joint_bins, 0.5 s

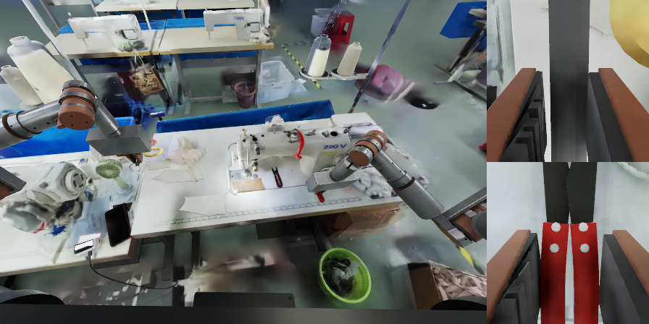R joints -64 59 64 -107 35 102 35, 564 -292 44, 22 4 -97, 17 -99 -1, 19. L joints 21 46 -24 -107 -70 100 -78, 592 379 194, 16 2 -99, 14 -99 0, 13. Torso joints 547. Base. Head 0 50. Camera 156 4 716, 63 1 -78, 1 -100 0

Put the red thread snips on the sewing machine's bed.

139 142 123 145 118 126 125 0 128 139 135 139 134 120 140 0 128 128 128 128 128 128
